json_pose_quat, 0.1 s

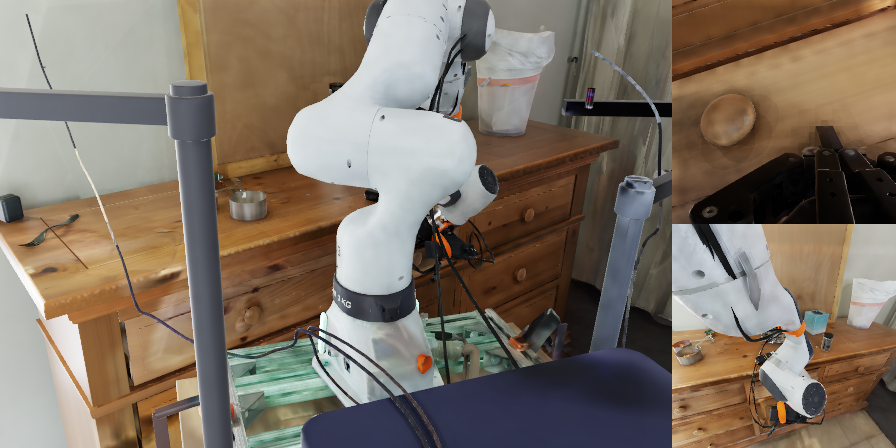R 559 -284 -152, 61 32 -72, -19 95 26, 0. Camera -741 288 506, 88 -27 -38, -29 -96 0
{"arm": {"position": [0.559, -0.284, -0.152], "rotation": [0.337, -0.045, 0.927, 0.157], "gripper": 0.000}}

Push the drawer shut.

{"arm": {"position": [0.564, -0.282, -0.151], "rotation": [0.344, -0.049, 0.924, 0.159]}}
